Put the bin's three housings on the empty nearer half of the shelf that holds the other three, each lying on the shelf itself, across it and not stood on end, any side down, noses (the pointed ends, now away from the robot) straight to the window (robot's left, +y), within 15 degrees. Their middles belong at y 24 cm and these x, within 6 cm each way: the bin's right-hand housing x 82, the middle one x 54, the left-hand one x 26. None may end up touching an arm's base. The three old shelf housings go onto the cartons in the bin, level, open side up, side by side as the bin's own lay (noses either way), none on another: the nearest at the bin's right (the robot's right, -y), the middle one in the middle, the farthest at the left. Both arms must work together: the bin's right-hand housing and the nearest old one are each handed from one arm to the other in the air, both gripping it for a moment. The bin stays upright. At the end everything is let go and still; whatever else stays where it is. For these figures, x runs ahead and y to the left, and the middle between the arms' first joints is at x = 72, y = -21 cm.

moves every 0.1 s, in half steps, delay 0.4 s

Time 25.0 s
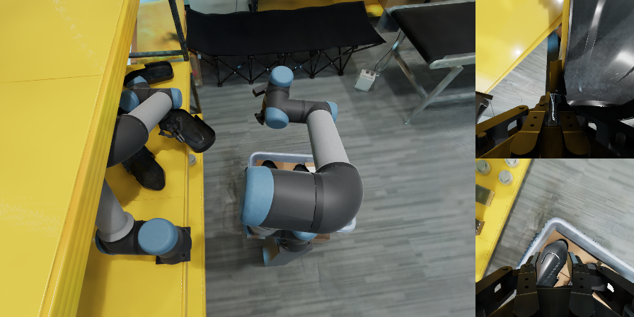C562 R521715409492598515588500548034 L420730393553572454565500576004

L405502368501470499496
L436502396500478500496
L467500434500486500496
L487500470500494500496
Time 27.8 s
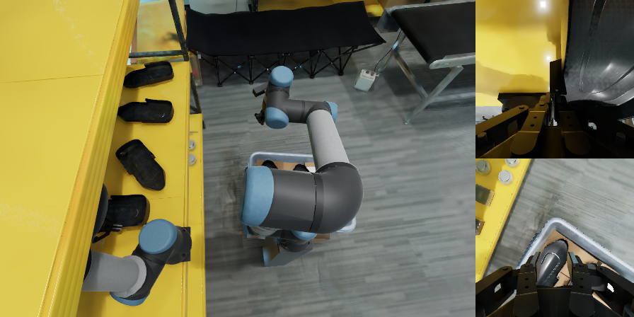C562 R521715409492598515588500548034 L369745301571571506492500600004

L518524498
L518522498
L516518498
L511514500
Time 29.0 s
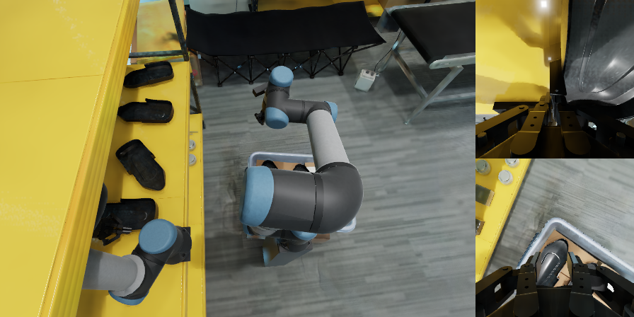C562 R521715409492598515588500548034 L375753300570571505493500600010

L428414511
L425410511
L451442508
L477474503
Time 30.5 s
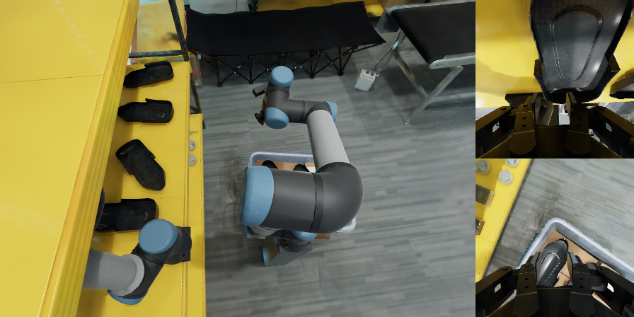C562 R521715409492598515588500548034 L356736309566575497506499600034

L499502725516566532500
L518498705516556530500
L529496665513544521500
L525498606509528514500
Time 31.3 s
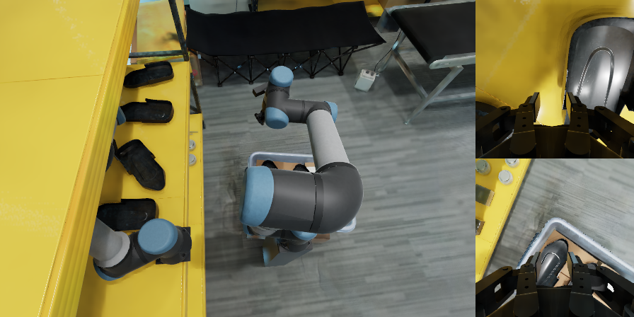C562 R521715409492598515588500548034 L348738377518596477573503568034

hold
L504510496494500497500
L507520490489498492500
L508528489484498487500
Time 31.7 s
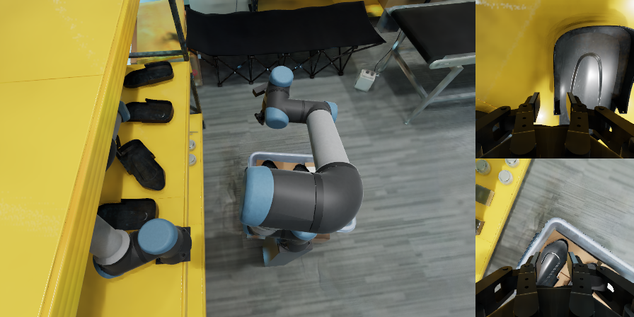C562 R521715409492598515588500548034 L349738380516596478576503565034

L507530490486498486500
L506530494486500486500
L506530494487500487500
L504530496484498487500
L503530494484498487500
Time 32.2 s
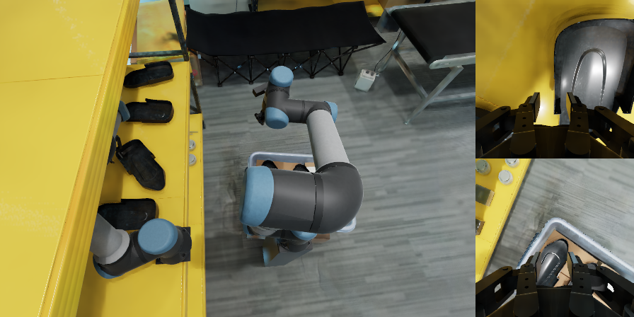C562 R521715409492598515588500548034 L350741379521594471575503566034

L501530496490498490500
L501530496494500494500
L501532499
L501534499
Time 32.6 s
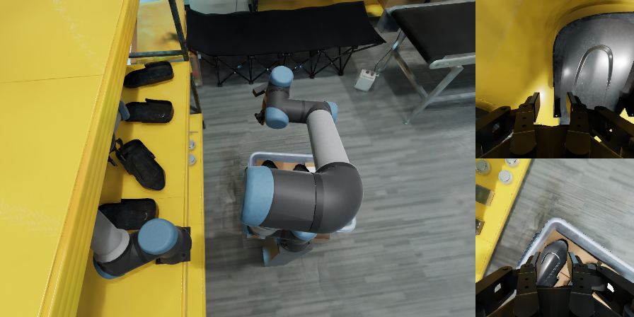C562 R521715409492598515588500548034 L351747378528589463575503566034

L500522500500500500485
L501512499500500500485
L501502499499500499478
L501502499499500499492
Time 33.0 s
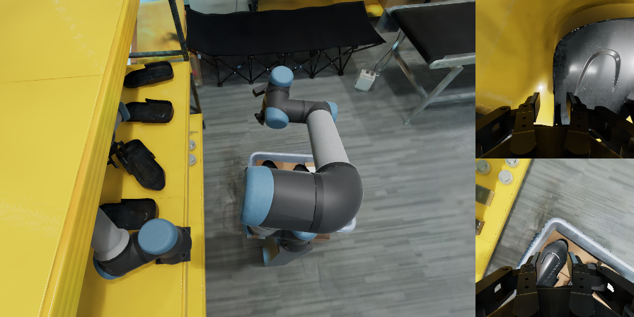C562 R521715409492598515588500548034 L351752377531586460575503566034

L501500499499500499481
L501500499500500500488
L501492499500500500488
L501484501
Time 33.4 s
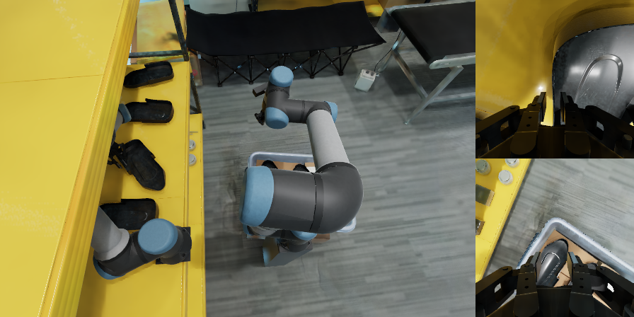C562 R521715409492598515588500548034 L351754377531586460575503566015

L504468510
L507458518
L515442537501508499497
L520434551503516500497
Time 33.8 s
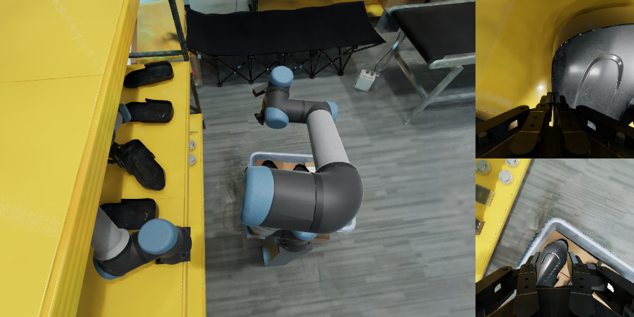C562 R521715409492598515588500548034 L351753377532586460575503566003

L528424569503526500497
L531422575503528500497
L532422582503530497497
L534426583503530497497
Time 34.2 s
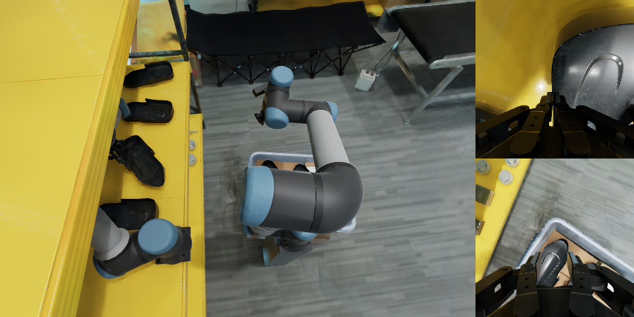C562 R521715409492598515588500548034 L353746381531586459577503564003

L522454555503520500497
L512480525501510501497
hold
hold
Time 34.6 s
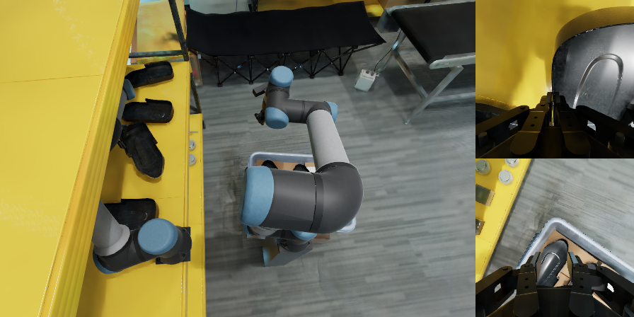C562 R521715409492598515588500548034 L358733394525586456587501550003

hold
hold
hold
hold
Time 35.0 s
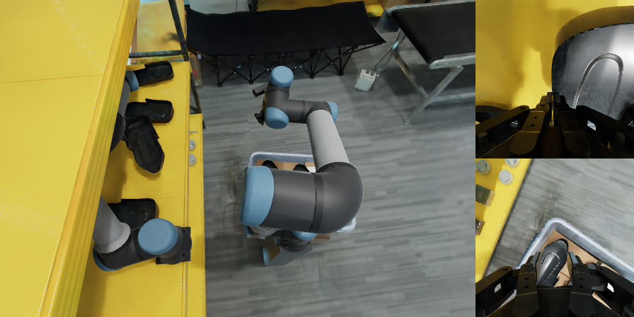C562 R521715409492598515588500548034 L360729399521587455590501544003

L516498510
L558502532501500501497
L627504559503500503497
L698508578506498503497
L757508577506498503497
L799508560
L703504530
L715502509501500499497
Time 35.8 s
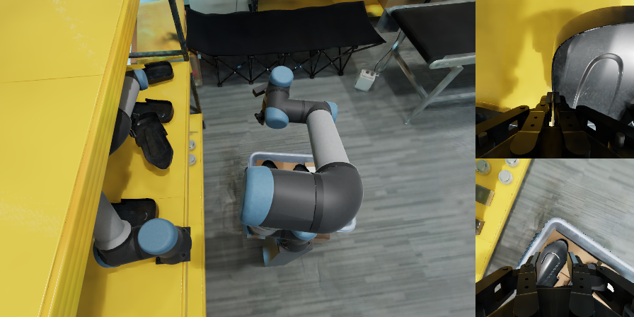C562 R521715409492598515588500548034 L374730406520587456590501544003

L740500486
L715500483
L700498464497500497497
L699496445496502496497
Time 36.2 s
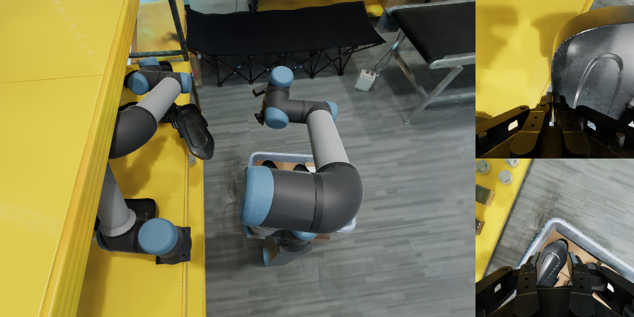C562 R521715409492598515588500548034 L418731415520588458590501544003

L746494419494502497497
L686494421494502497497
L614496443
L549498473
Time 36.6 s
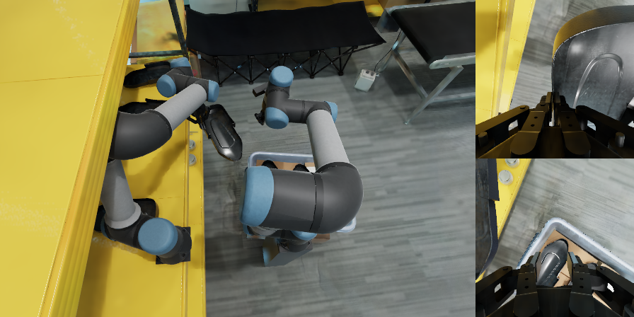C562 R521715409492598515588500548034 L456731412520588457590500544003

L511500491
hold
hold
hold
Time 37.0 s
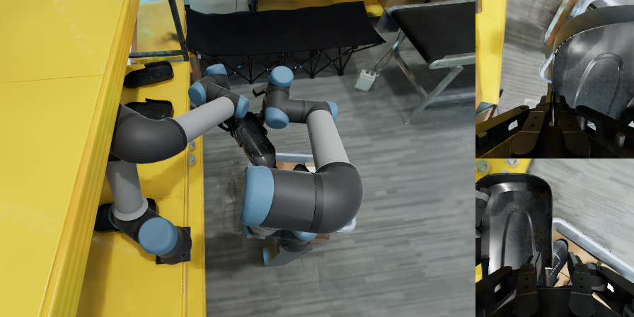C562 R521715409492598515588500548034 L487730400521587455590500543003

hold
R497510503
R494520506
R494530506499502501500
R494530503
R496520501
R496518501
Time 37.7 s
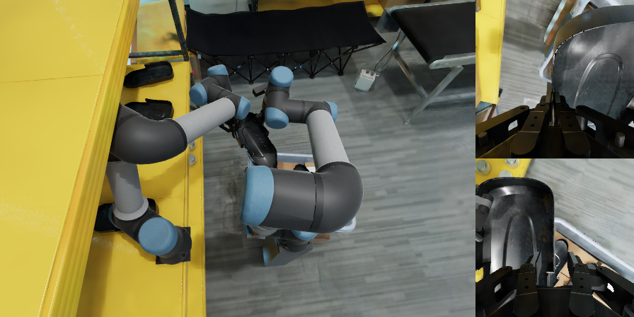C562 R521716410492598515588500548034 L488730399521586455590500543003

R499518501
R497522500
R497520500
R497518500
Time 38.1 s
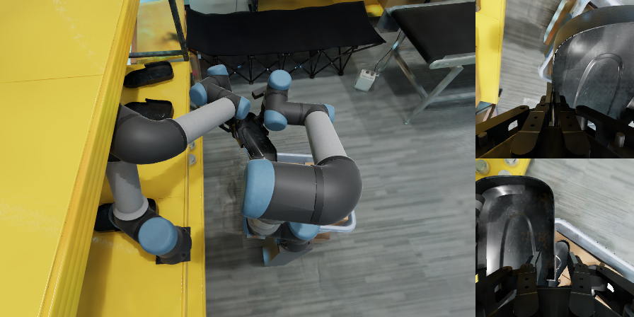C562 R520720410491598515588501547034 L488730399521586455590500543003

R499518501
R497516500
R499516499
R499514499
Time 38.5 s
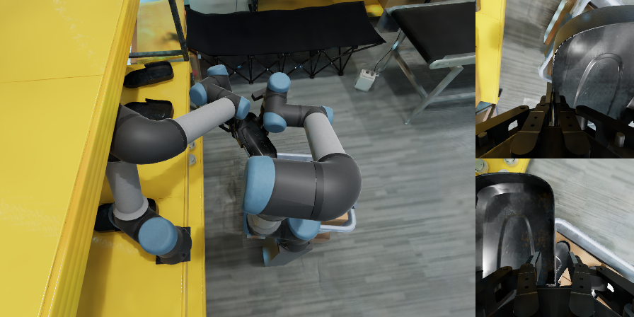C562 R520723411491598515588501547034 L488730399521586455590500543003

R499512499
R499512499
R499510499
R499510499
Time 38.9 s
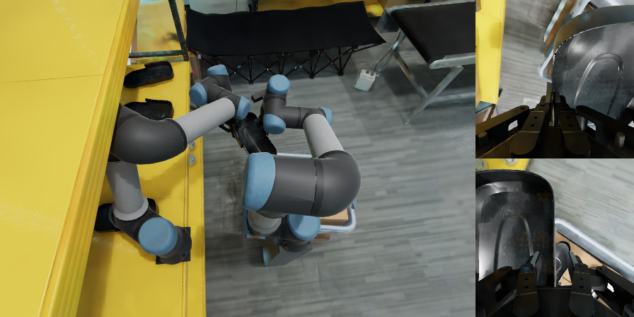C562 R520726411491598515588501547034 L488730399521586455590500543003

R499508499
R499508499500500500483
R499508499500500500483
R499508499500500500484
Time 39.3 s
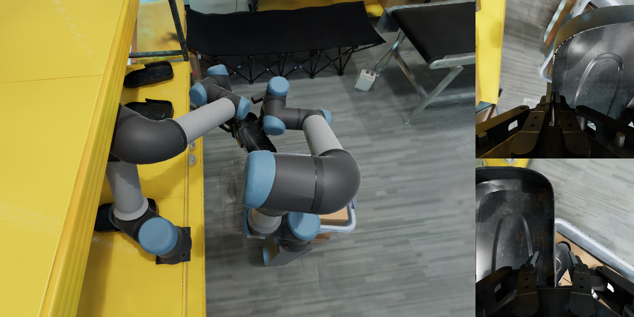C562 R520727411491598515588501547034 L488730399521586455590500543003

R499508499
R499508499
R499508499
R499508499
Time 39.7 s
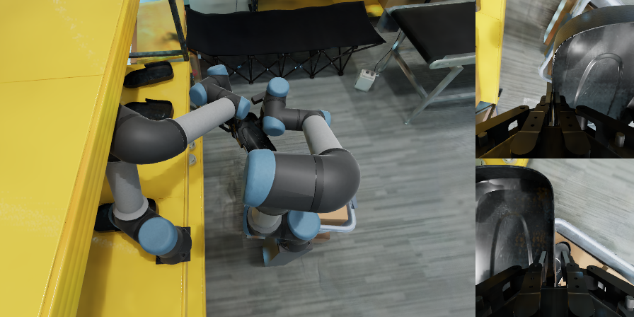C562 R520728411491598515588501547018 L488730399521586455590500543003

R499506499
R499506499500500500490
R499506499500500500490
R499506499500500500491
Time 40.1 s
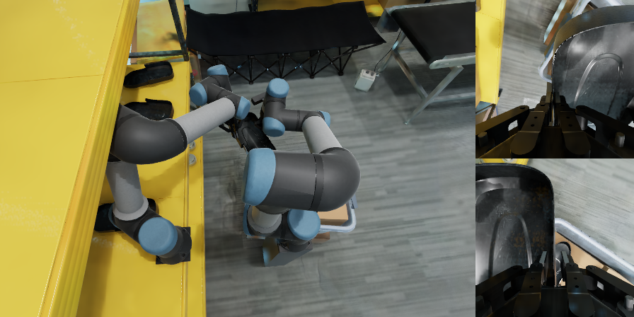C562 R520729411491598515588501547017 L488730399521586455590500543003

R499506499499500501493
R499504499499500501493
R500504497500500500493
R499502499500500500495
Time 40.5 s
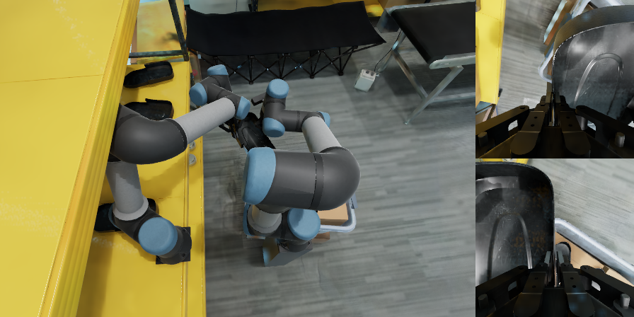C562 R520730411491598515588501547007 L488730399521586455590500543003

R499502499500500500495
R500500500500500500495
L500498500500500500531
L500498500500500500531
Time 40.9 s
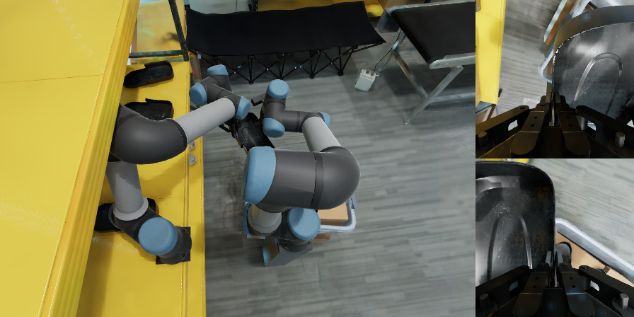C562 R520731411491598515588501547005 L488730399521586455590500543003

L500490503500500500531
L499484504500500500519
L494464511500500500507
L493450516
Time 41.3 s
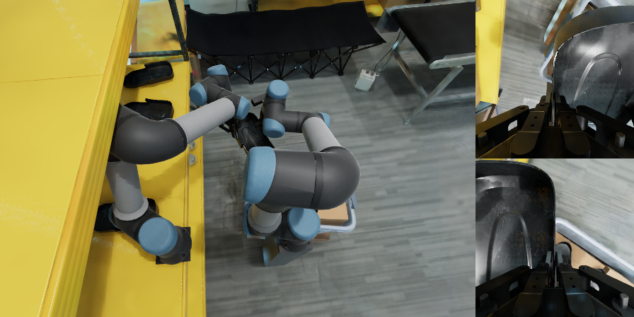C562 R520731411491598515588501547005 L488730399521586455590500543009

L490428524
L490420527
L492442520
L496474510
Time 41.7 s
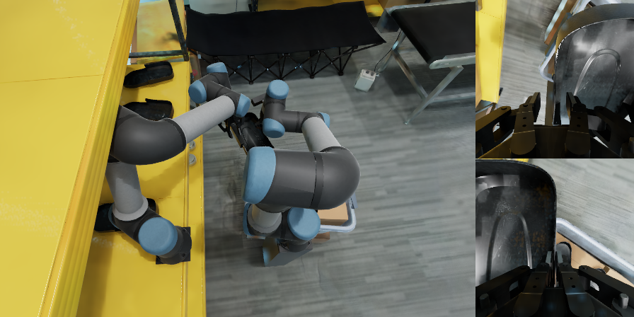C562 R520731411491598515588501547005 L487727400521586454590501543034

hold
hold
hold
R509504503
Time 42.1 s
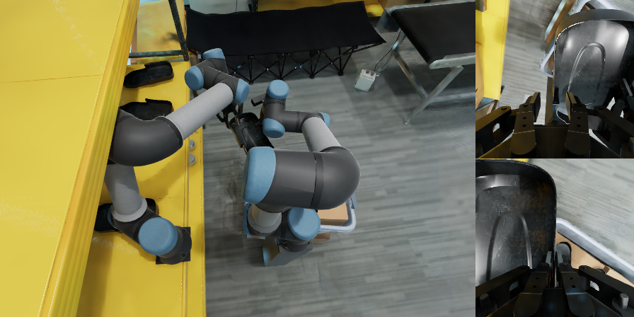C562 R520731411491598515588501547005 L486715404522586454590500543034

R534518514500504500496
R575540529500510500496
R619564538499516499496
R659586538497518500496
R691602527497522500496
R719616510499524501496
R735624483500526500496
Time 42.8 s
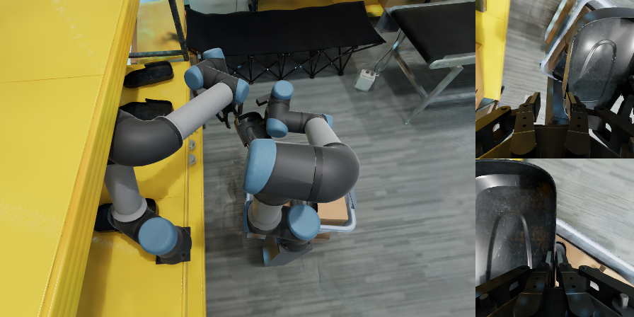C562 R528735414492598516590500544005 L486715404521586454590500543034

R740632455500528500496
R735634425497528500496
R721632400499528501496
R699626379499528501496
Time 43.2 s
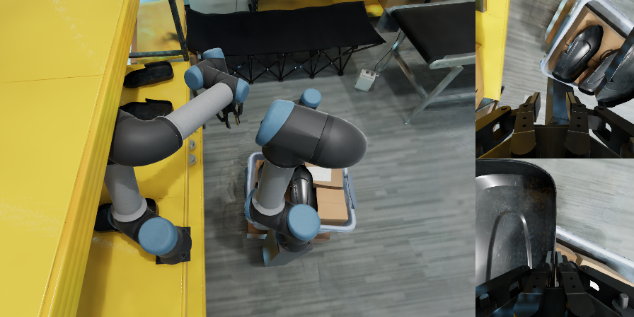C562 R562753418494599516595500531005 L486715404521586454590500543034

R669618366500526500496
R640608365499524501496
R612594371500520500496
R582576387501518501496
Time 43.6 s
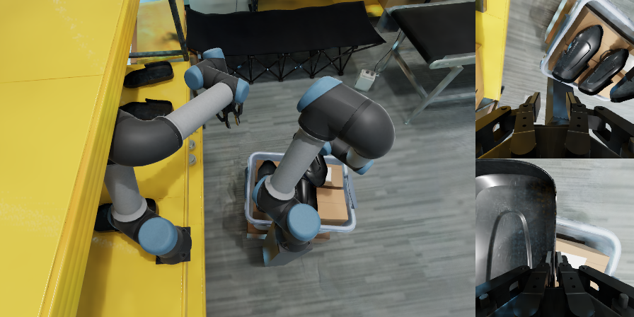C562 R604776405498599516599500514004 L486715404521586455590500543034

R554558413501514501496
R530536446500508503496
R512518476
R501506493
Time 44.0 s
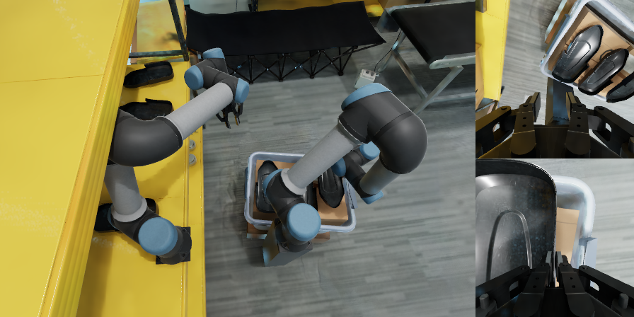C562 R629794381500599516600500499004 L486715404521586455590500543034

hold
hold
hold
hold
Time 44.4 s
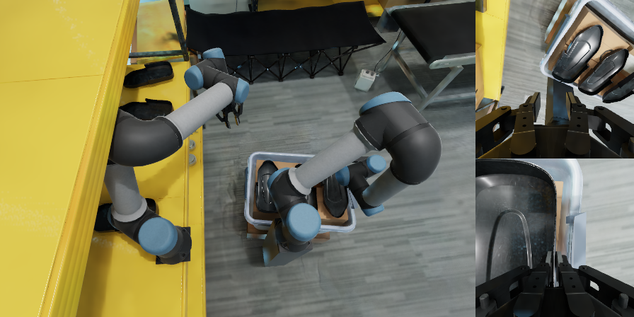C562 R634799372501599517600500495004 L486715404521586455590500543034

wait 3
R503512500
R503522500
R503530500
R501528499
R503528500
R503528500
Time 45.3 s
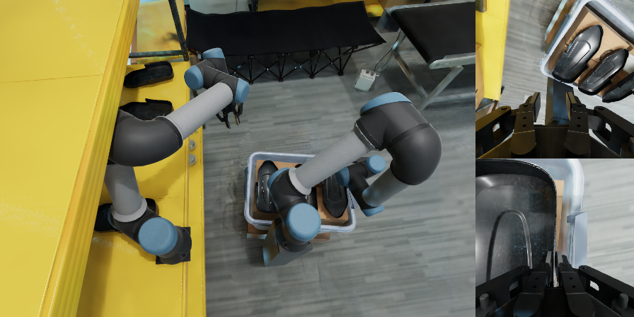C562 R634801372500599517600501495004 L486715404521586455590500543034

R503522500
R501516501
R501508501
R503504503
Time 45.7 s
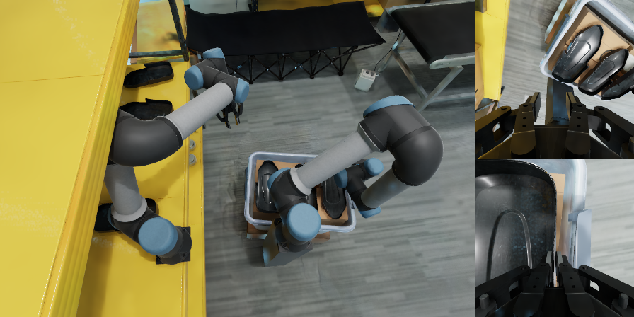C562 R634806372500599516600501495004 L486715404521586455590500543034

R501500501501502499530
R501500501501502499530
R501490501500502500530
R501482501500500500517
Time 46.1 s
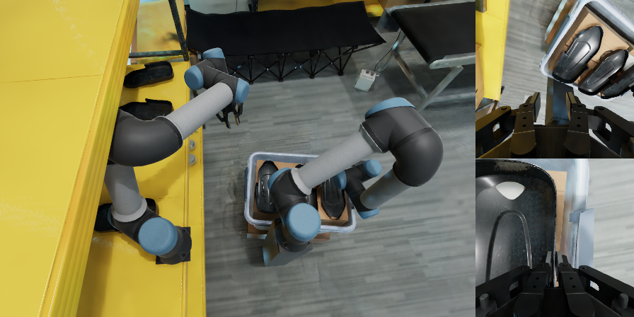C562 R634809372500599516600501495004 L486715404521586455590500543034

R501458501499500499506
R500440500
R500416500
R499406501
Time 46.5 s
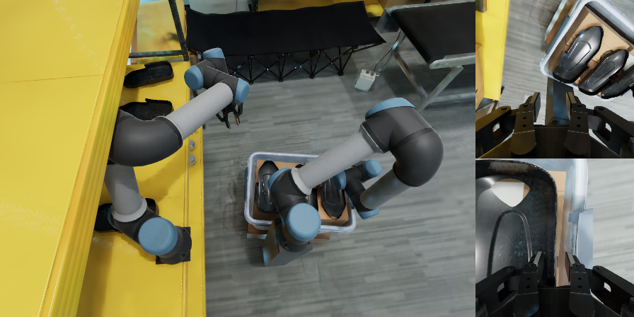C562 R634808372500599517600501494031 L486715404521586455590500543034

R499434501
R499468501
hold
hold
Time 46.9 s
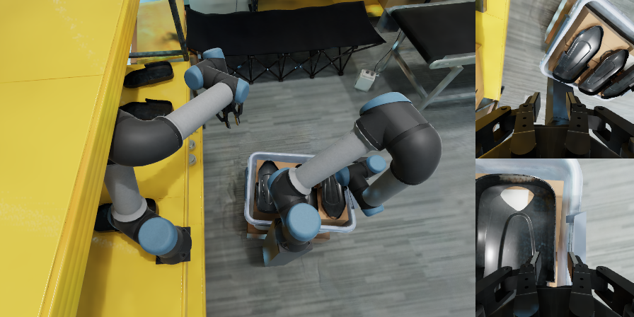C562 R635797372501599516600500494034 L486715404521586455590500543034

R504496493
R518494473501506501500
R539488443503514500500
R557482410503522500500
R569474380503528500500
R573472353503532500500
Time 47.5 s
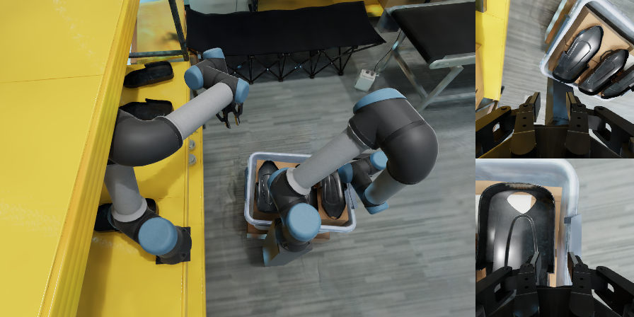C562 R635791371501599516600500494034 L486715404521586455590500543034

R570468331504536499500
R560468313504540499500
R548464299504542499500
R530466292504544499500
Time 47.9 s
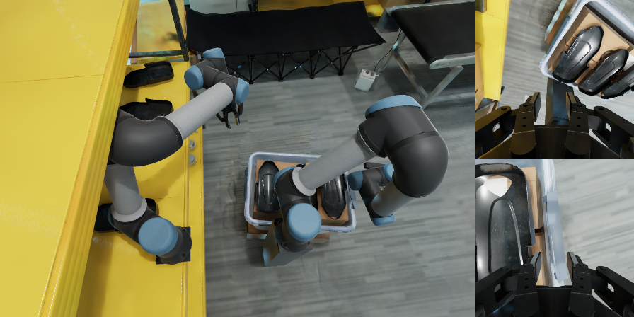C562 R645788355503598518598501480034 L486715404521586455590500543034

R513466292506542497500
R496468301506542497500
R481468314504540496500
R470472333503536497500
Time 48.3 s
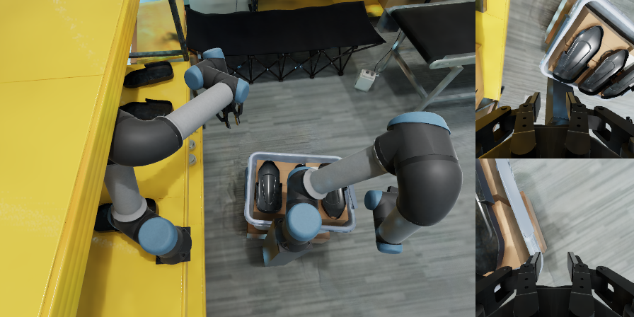C562 R656783321508598519590501457034 L486715404521586455590500543034

R463476355501532496500
R465480384503526497500
R469486414501520496500
R478490448501512499500
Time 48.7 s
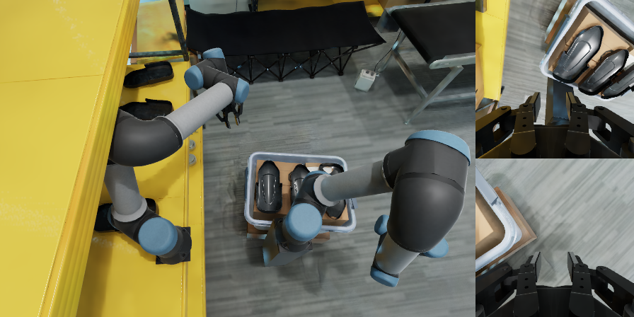C562 R655777286515597519576501435034 L486715404521586455590500543034

R488496478
R497496494
hold
hold
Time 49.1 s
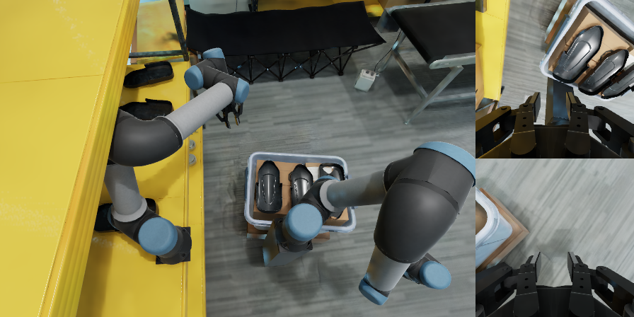C562 R650774266519597517565500424034 L486715404521586455590500543034

hold
L521516501500504500500
L576558496499512499500
L651620483496524499500
L717682452493534496500
L658634458494526497500
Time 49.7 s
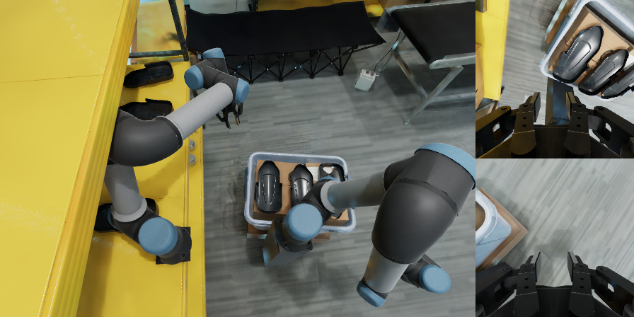C562 R649774264520597517564501423034 L486715404521586455590500543034

L670658426494528497500
L684688389494532497500
L663670396496528499500
L637662379494528500500
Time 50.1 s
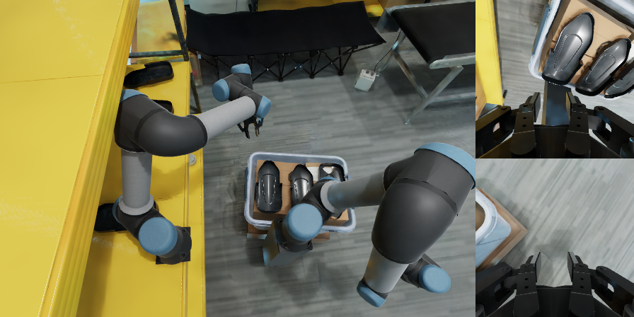C562 R649774264520597517564500423034 L512737400515585450596500529034

L620662366494528500500
L605646378494526500500
L567610400496518499500
L539568434497512500500
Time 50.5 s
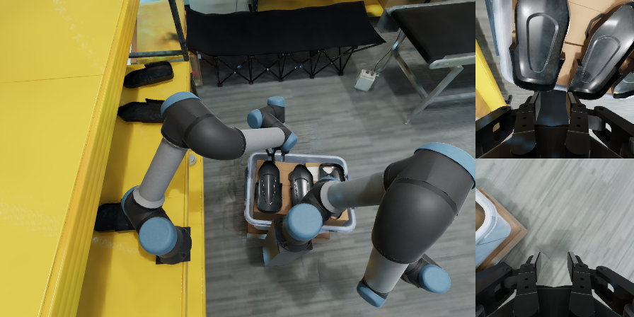C562 R649774264520597517564500423034 L540766384508583445599499513034

L533558443497510500500
L511512483
L503500497
hold
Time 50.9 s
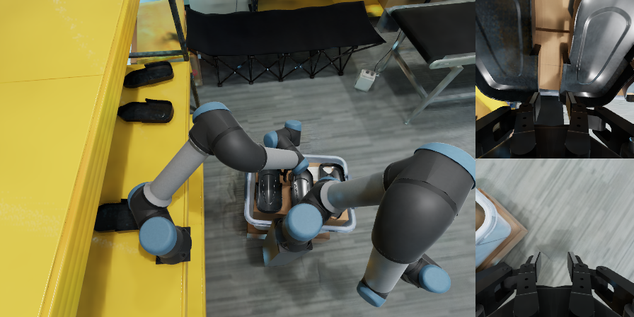C562 R649774264520597517564500423034 L556790364500582442600499499034

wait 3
L500506489494500500500
L501512479490500499500
L501520476486498500500
L501522479486498500500
L498526482486498500500
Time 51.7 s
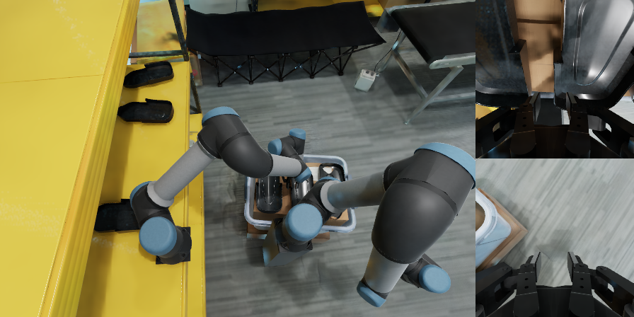C562 R649774264520597517564500423034 L559794360498581441600499496034

L498528484484500499500
L498530487484500499500
L500530492486500500500
L497530494490500502500
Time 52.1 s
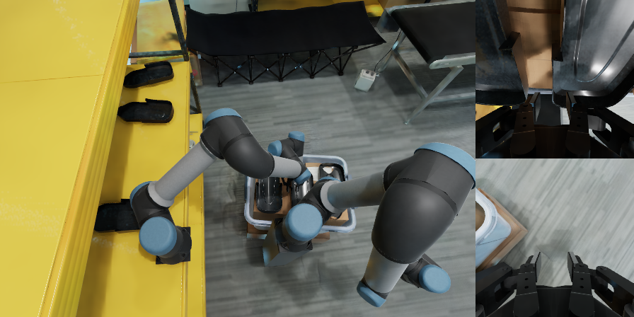C562 R649774264520597517564500423034 L559798356499576435600499497034

L497530497493500502500
L497532497
L499532499
L499522501500498500485
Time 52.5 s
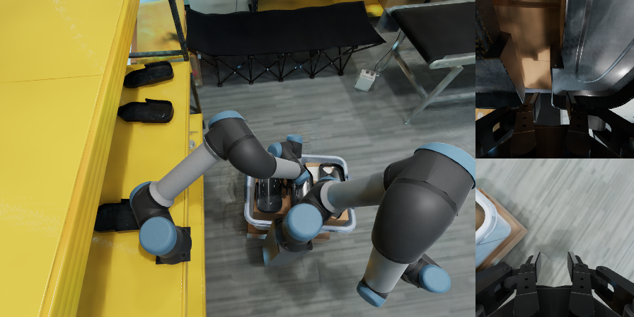C562 R649774264520597517564500423034 L559803353499570429600498497034

L499512501500498500485
L499502501500500500479
L497502500500500500492
L497500500500500500482
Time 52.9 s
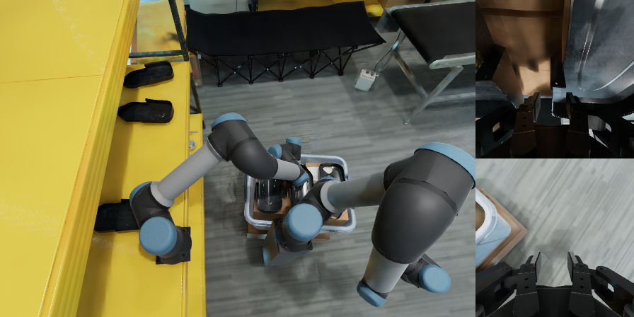C562 R649774264520597517564500423034 L559808353499568427600498497033

L497500500500500500488
L497490500500500500488
L499480501
L497462503
